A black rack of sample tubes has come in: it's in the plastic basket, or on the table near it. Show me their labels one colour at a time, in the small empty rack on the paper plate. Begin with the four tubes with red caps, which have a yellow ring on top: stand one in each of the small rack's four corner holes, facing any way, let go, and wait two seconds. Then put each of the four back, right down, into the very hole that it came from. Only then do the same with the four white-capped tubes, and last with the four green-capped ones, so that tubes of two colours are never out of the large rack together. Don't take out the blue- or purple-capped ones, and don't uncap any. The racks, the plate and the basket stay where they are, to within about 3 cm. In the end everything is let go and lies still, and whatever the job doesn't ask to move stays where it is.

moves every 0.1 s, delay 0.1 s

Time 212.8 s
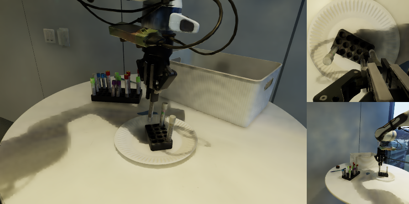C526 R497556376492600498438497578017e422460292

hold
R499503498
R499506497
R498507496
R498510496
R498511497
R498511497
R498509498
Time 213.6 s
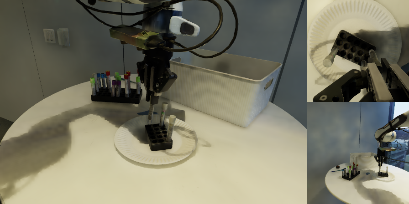C526 R496558376492600497438497579017e423460293

R498507498
R498505498
R499504498
R498503498
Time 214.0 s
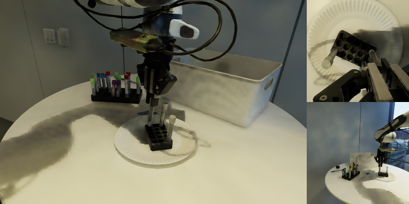C526 R496559376492600497438497579017e423460293

R499501498
R499499498
R499498498
R499501498
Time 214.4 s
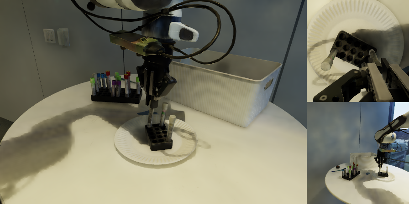C526 R496560376492600497438497579017e423460293

R499504499
R499505499
R499507499
R500508499
